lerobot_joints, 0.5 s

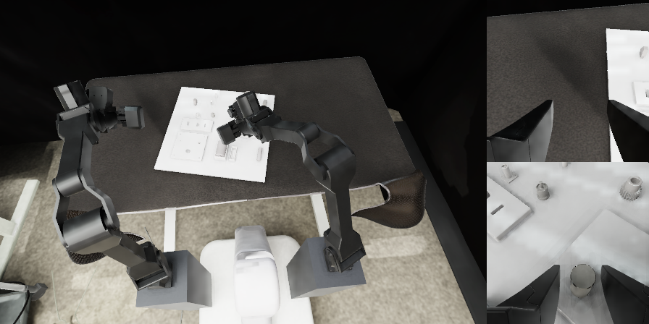R joints 27 119 75 0 -2 1, 476 -3 54, 62 35 -70, 46 -89 -3, 28. L joints 19 94 73 -23 20 18, 448 342 197, 76 -11 -65, -13 -99 1, 38. Camera -116 7 841, 49 -2 -87, -9 -100 -2
{"right_j1.pos": 26.7, "right_j2.pos": 119.3, "right_j3.pos": 74.6, "right_j4.pos": 0.2, "right_j5.pos": -1.5, "right_j6.pos": 0.9, "right_grip.pos": 32, "left_j1.pos": 18.9, "left_j2.pos": 93.7, "left_j3.pos": 73.0, "left_j4.pos": -22.9, "left_j5.pos": 20.1, "left_j6.pos": 17.8, "left_grip.pos": 44}

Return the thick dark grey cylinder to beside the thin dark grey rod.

{"right_j1.pos": 28.1, "right_j2.pos": 115.5, "right_j3.pos": 80.8, "right_j4.pos": -12.3, "right_j5.pos": 0.3, "right_j6.pos": 4.6, "right_grip.pos": 38, "left_j1.pos": 18.9, "left_j2.pos": 93.7, "left_j3.pos": 73.0, "left_j4.pos": -22.9, "left_j5.pos": 20.1, "left_j6.pos": 17.8, "left_grip.pos": 45}
